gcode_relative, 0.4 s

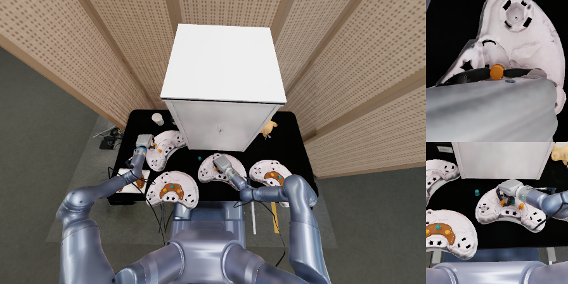R 370 -67 52, -27 24 -93, 87 48 -13, 17, tips 6 102 105, -7 121 136, -14 88 86, -30 82 72, -47 87 67. L 532 370 79, 6 -17 -98, 96 28 1, 16, tips -14 108 108, -3 124 138, 8 84 88, 24 83 75, 41 91 65. Camera 222 -24 901, 37 -1 -93, 0 -100 2

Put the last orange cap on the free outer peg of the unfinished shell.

T1 G91 G1 X0.0 Y0.0 Z0.0 A0.0 B0.0 C0.0 S0.0
T2 G91 G1 X19.0 Y-47.4 Z-1.4 A0.2 B0.4 C-3.6 S0.0
